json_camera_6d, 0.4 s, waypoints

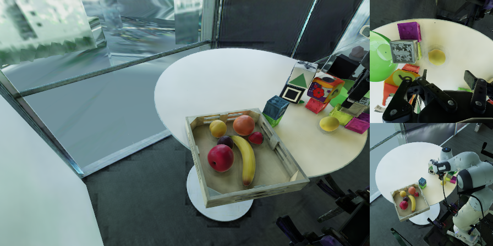R 520 -73 568, 1 68 73, -69 53 -50, 79. Camera 503, 0 -69 -72
{"arm": {"position": [0.520, -0.073, 0.568], "rotation": [0.727, 0.498, -0.473, -0.687, 0.532, -0.495], "gripper": 0.079}}

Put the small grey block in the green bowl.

{"arm": {"position": [0.615, -0.109, 0.601], "rotation": [0.756, 0.471, -0.455, -0.655, 0.542, -0.526], "gripper": 0.080}}
